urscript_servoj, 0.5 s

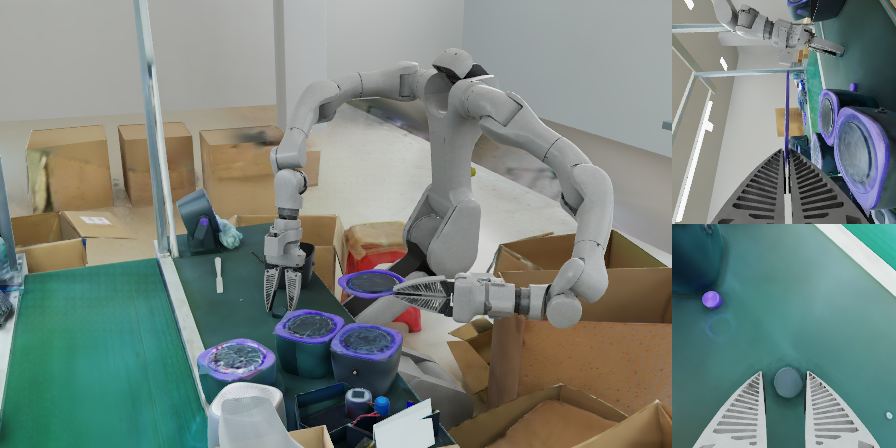R joints 4 -2 -118 -63 115 -48 -11, 539 107 25, 17 22 -96, 77 -64 -1, 53. L joints 130 55 -36 -66 72 -62 59, 373 492 220, 87 -49 0, 0 0 -100, 4. Camera 944 1695 858, -31 -89 -34, -94 33 0
servoj([0.0759, -0.0375, -2.0564, -1.1039, 2.0050, -0.8299, -0.2001]) # right
rq_move(142) # right
servoj([2.2714, 0.9548, -0.6247, -1.1433, 1.2594, -1.0846, 1.0259]) # left
rq_move(245) # left

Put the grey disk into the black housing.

servoj([0.0714, -0.0337, -2.0647, -1.0900, 1.9950, -0.8316, -0.1892]) # right
rq_move(164) # right
rq_move(255) # left
